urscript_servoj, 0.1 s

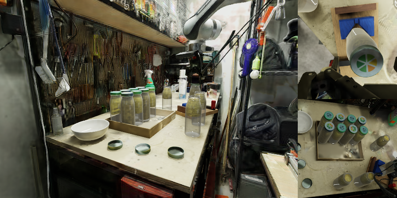R joints -13 11 -28 -107 6 117 83, 474 -382 182, 0 1 -100, 80 -60 0, 87. Camera 311 492 262, 46 -87 -19, -88 -47 -1
servoj([-0.2195, 0.1901, -0.4935, -1.8606, 0.1090, 2.0470, 1.4420])
rq_move(1)

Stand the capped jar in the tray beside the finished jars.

servoj([-0.2195, 0.1901, -0.4935, -1.8606, 0.1069, 2.0470, 1.4420])
rq_move(12)
